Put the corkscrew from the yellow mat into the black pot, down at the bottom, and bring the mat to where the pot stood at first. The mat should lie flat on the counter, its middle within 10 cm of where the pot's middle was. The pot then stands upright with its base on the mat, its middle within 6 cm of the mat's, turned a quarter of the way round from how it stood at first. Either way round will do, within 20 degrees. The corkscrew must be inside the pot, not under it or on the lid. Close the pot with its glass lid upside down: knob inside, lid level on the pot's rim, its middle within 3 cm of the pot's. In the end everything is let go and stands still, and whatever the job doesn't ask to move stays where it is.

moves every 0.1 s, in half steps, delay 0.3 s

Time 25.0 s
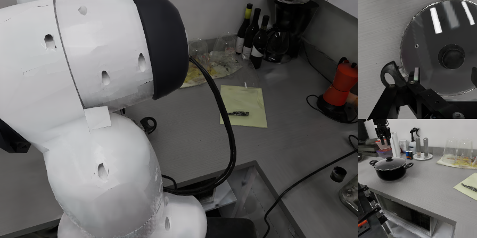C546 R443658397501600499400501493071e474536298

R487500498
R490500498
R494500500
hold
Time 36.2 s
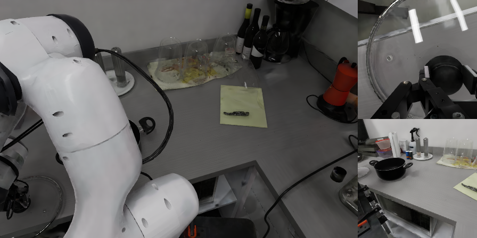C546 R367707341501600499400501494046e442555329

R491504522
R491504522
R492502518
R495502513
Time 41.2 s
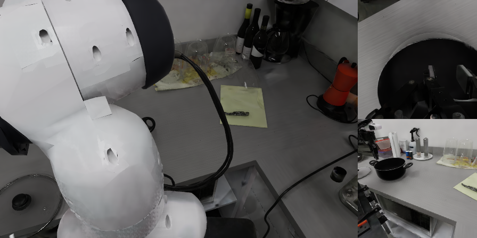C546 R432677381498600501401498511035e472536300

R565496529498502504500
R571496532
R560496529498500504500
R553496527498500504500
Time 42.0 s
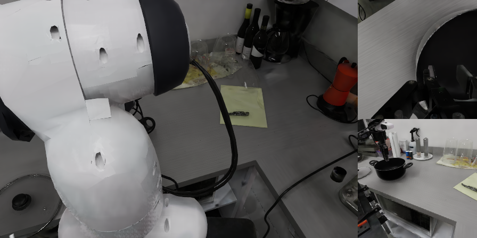C546 R451677388497600501401497517035e475536301

R522498523
R518498522
R515500522
R515500522498498504500
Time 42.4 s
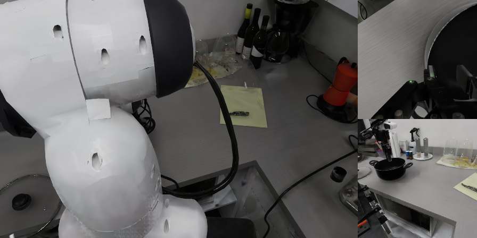C546 R457677391497600502402496518035e476536301

R515502522
R511502520
R506502519497496503500
R501502516497496503500
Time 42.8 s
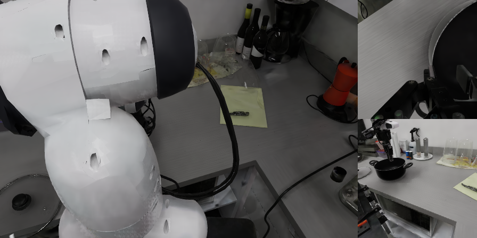C546 R460676392497600502402496519035e476536301

R498504515497494503500
R499504514496494504500
R499504514496494504500
R498504513496496504500
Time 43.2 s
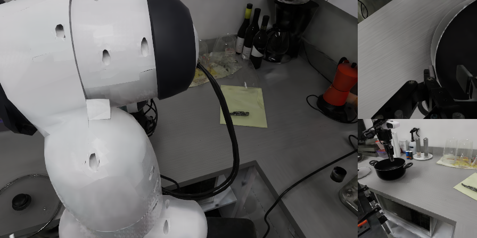C546 R461676392496600503402496520035e476536302

R496504507
R494502503
R494500497
R496498496
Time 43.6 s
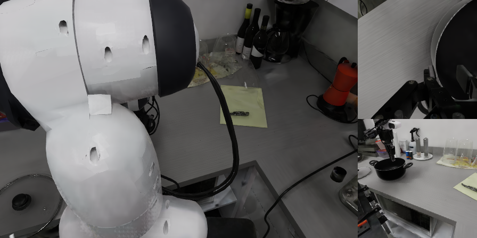C546 R461676394496600502402495517035e476536303

R496496496
R499496496
R500496497
R503496497
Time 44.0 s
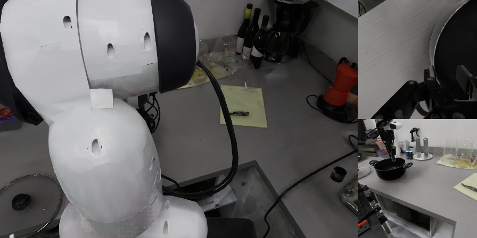C546 R460677394494600500402494517035e476537305

R503496497
R503496497
R501496499
R500496497
R500528497
R502558496
R501582499
R503596500
R503596503
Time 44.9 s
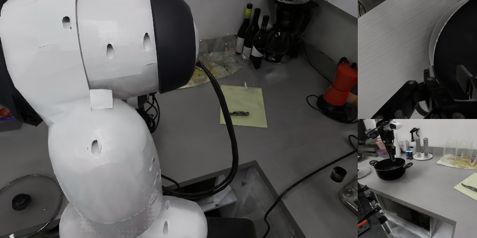C546 R460677394494600500402494517035e476537306

R501586504
R501574507
R501560507
R503550509
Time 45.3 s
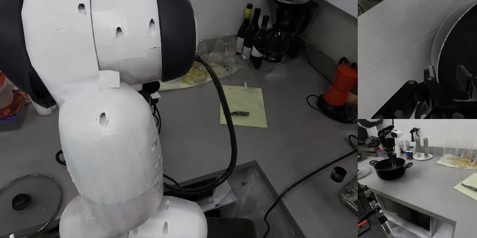C546 R461688393494600500402494517035e477539314

R502538511
R502534511
R504534513
R504534513
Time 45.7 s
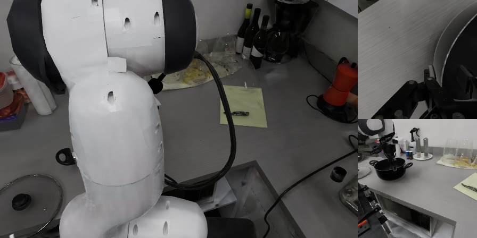C546 R460695392494600499402494517035e477541321

R504530513
R502530511
R501530513
R501526513
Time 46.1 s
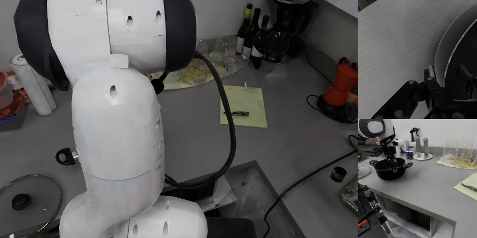C546 R460697392494600499402494517035e478542323

R501522513
R501520513
R502518511
R502516511
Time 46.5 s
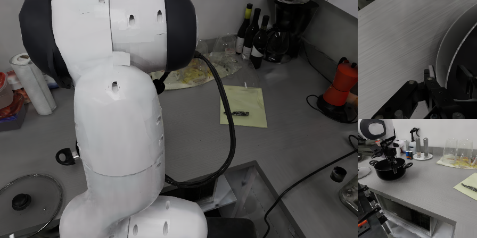C546 R461698392494600499402494517035e478543325

R501516510
R500516508503502497464
R497512506501500499464
R494508503501500499467
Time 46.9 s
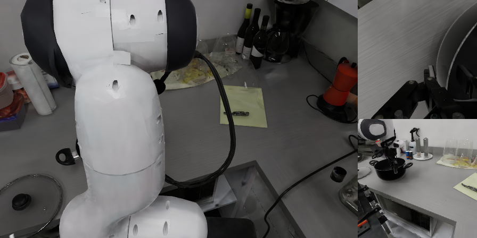C546 R461699393494600500402494517035e478543325

R496502501500500500478
R499498501500500500488
R500494500500500500494
R500494500500500500494
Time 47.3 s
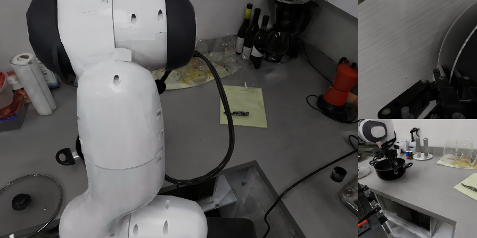C546 R461701394495600501402495517005e478544328

R500494500500500500494
R500494500
R500494500
R500494500
R500494500
R500494500
R500494500
R500494500
R500494500
R500494500
R500494500
R500494500
R500494500
R500494500
R500494500
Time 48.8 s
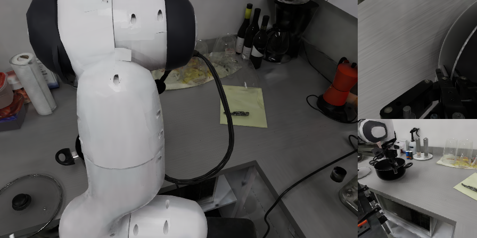C546 R461701394495600500402495517005e478545328

R499494501
R499496501
hold
hold
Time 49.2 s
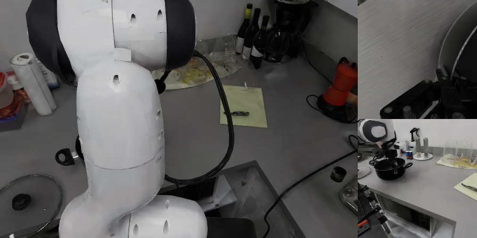C546 R461701394495600500402495517005e478544328

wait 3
R499464499
R500428497
R473418498501504501494
R449422501503506500494
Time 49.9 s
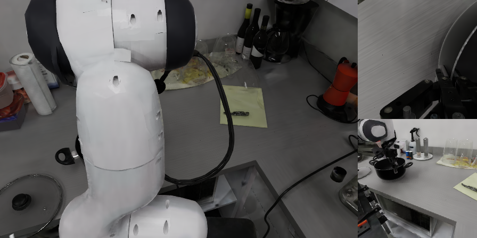C546 R461700394495600500402495518005e478544326

R452446498503506500494
R439474494501510499494
R428494493500514500494
R417504496499516499494
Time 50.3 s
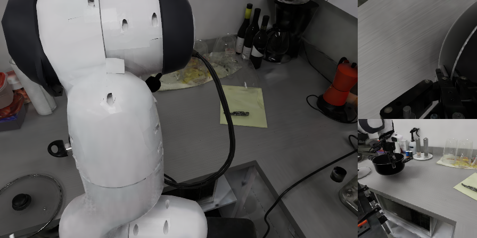C546 R456690395494600501402494519005e476541319

R408506501499518499494
R406508508499516499494
R405508518500516500494
R403510522500516500494
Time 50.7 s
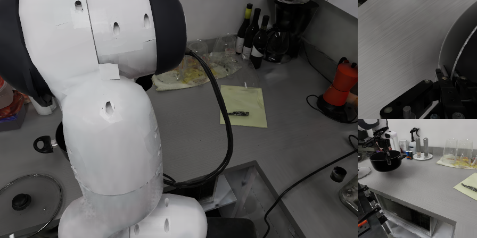C546 R443687392495600501404494526005e473540315

R403514525500518500494
R401516526499518499494
R399516526499518499494
R396516526499516499494
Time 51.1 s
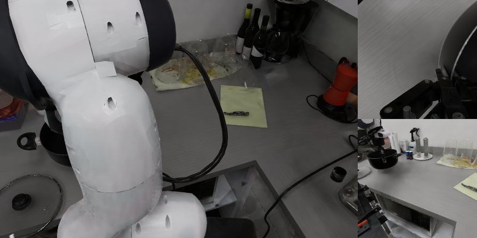C546 R431686391494600502406494532005e471540316

R397516527500516500494
R394516527500516500494
R396518529500516500494
R396518529501516499494
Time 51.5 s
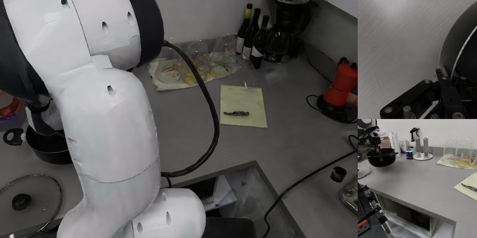C546 R416686391495600502409495540005e467542320

R396518529501516499494
R396520529501518499494
R400520530501516499494
R427522533501512499494
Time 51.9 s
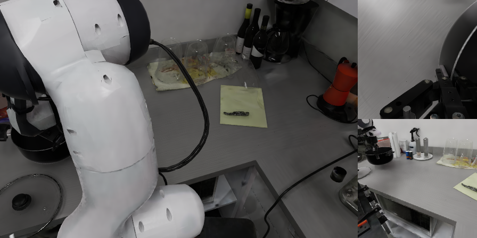C546 R401686391495600502412494547005e462544323

R453540535501508499494
R476556536501506499494
R489564535502506496494
R490564534
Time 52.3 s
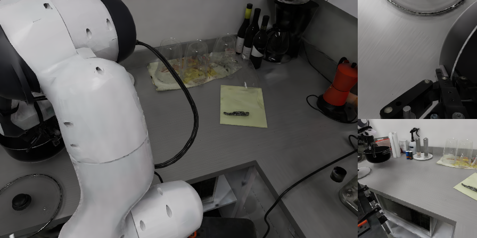C546 R387686390494600502415494553005e457548327

R487558534
R483550532
R483544532506502503494
R485536531506500503494
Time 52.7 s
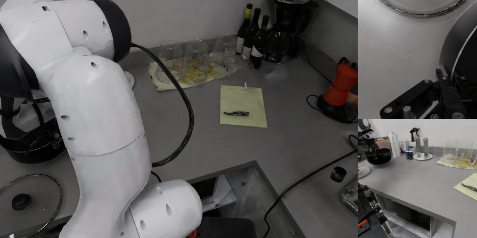C546 R387692390497600500416497555005e455550331

R488536531507500502494
R490536531507500502494
R492538529507500502494
R490536528507500502494
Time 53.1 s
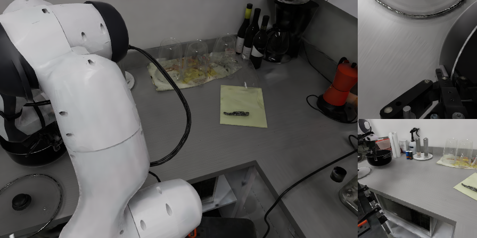C546 R386695391496600500417497555005e453552333

R492530527
R490526528
R490522528
R490522528
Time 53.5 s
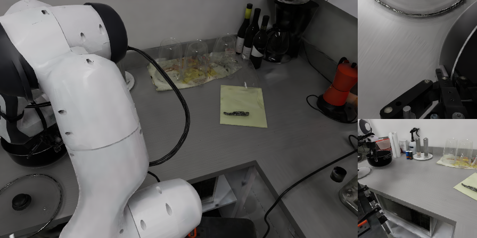C546 R386697391496600500416497555005e452553334

R492522527
R494522522
R495518515
R497510508
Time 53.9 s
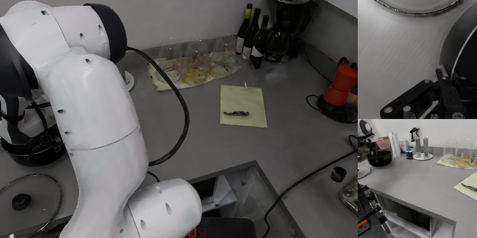C546 R385698392496600502416495555005e452554335

R497502503
R499496499
R500492497
R502494496
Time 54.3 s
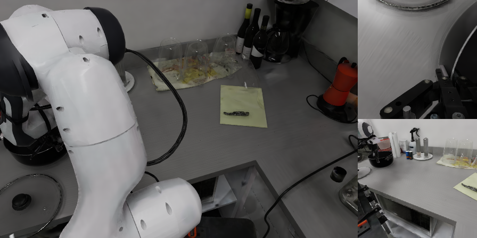C546 R385701395496600503417495555005e451556337

R504494496
R506494497
R506494497
R506494497
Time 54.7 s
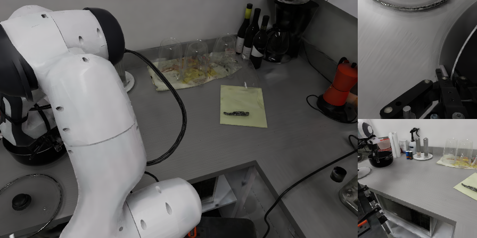C546 R384701395495600503417494555005e450556337

R506494497
R506494497
R506496497
R506498497
R506500495
R506500495
R506500495
R503500497499500499524
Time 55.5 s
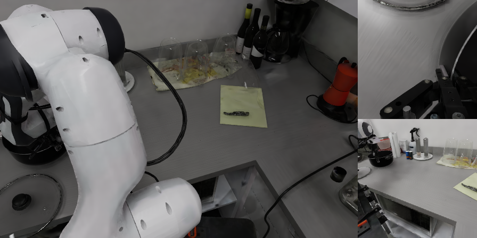C546 R384700395495600504417494555005e451556336

R501500499499502499524
R500500500499502499523
R503510494496500498513
R508522488494500497500
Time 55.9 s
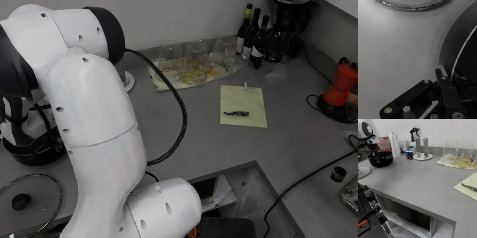C546 R385699395495600504417494555011e451556336

R506526486494500497500
R503524489
R500518494
R497512500
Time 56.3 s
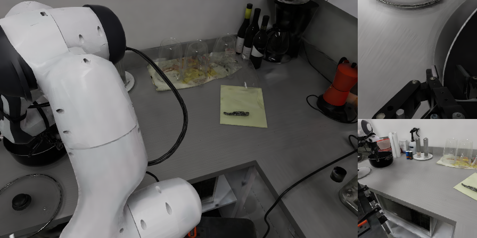C546 R385698395496600505417494555029e451555335

R494506503
R494500505
R493498507
R495452510
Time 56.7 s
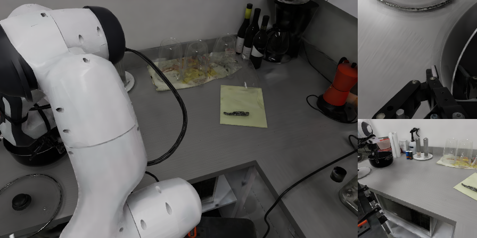C546 R386700393497600503417496555029e451555336

R498408507
R531404512
R563412515501494499500
R577438513501492499500
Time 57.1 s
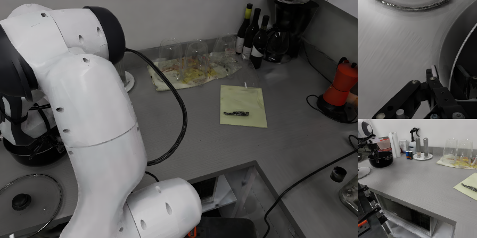C546 R384698395496600503417495556029e452554335

R593468509503492497500
R600488505500492497500
R603494505502490496500
R582494503501492499500
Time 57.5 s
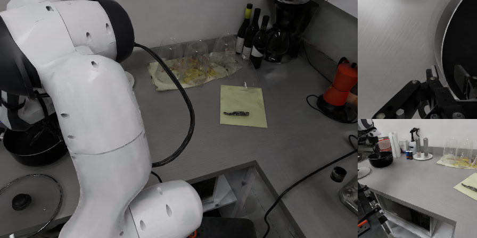C546 R390688400496600505417494556029e456550331

R583492507504492499500
R586492510506490500500
R596492512507490499500
R580490507506490500500
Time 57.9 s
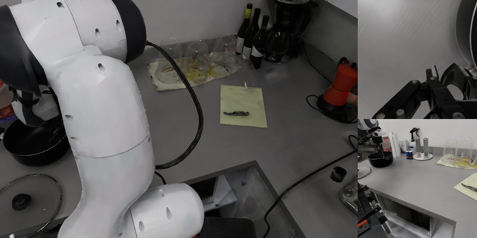C546 R403688403498600504416496554029e461548331

R585490509507490499500
R586490510507490499500
R596490515507490499500
R580490510507492499500
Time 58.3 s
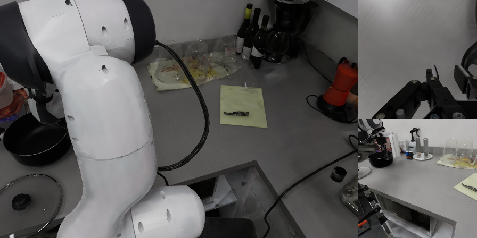C546 R414689406499600505415496552029e464547330

R583492510507490499500
R584492512507490499500
R594492513507488499500
R579490509507490499500
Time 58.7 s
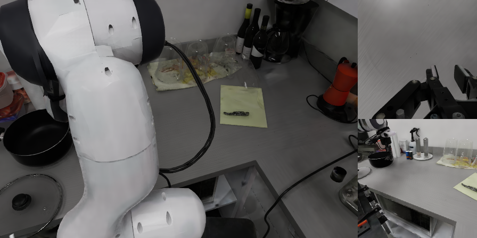C546 R427689410499600507414496551029e468547330

R580490510506490497500
R583492510506490497500
R590492515507490496500
R576492508507490499500
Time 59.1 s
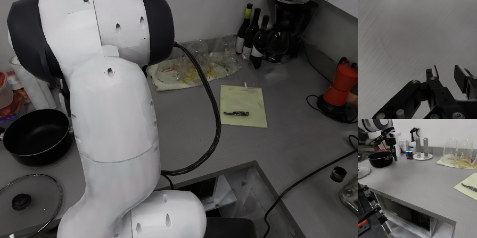C546 R438690414499600508413496549029e471546331

R580492510509490497500
R582494511507488496500
R591494516507488496500
R575494510506490497500
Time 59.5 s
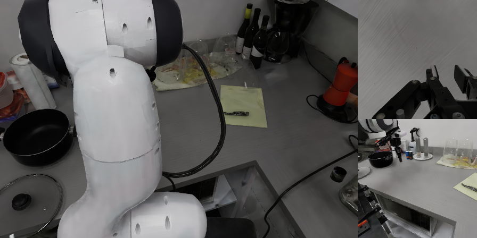C546 R450690418500600510412495547029e474546331

R577496513506490497500
R580498516506490497500
R587500520507488496500
R572500518506490497500
